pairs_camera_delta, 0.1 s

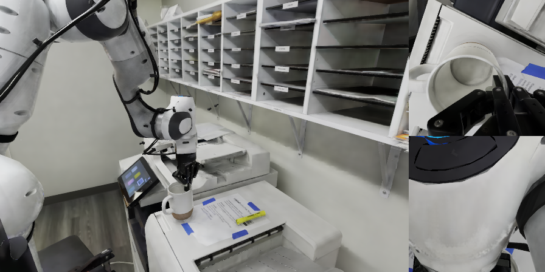R -62 193 922, 3 95 32, 62 -27 74, 8. Camera 586, -1 -95 -33

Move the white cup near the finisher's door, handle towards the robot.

position x=-6 y=+3 z=-4 rotation rx=+0.3 ry=+1.1 rz=+1.4 grip=-7
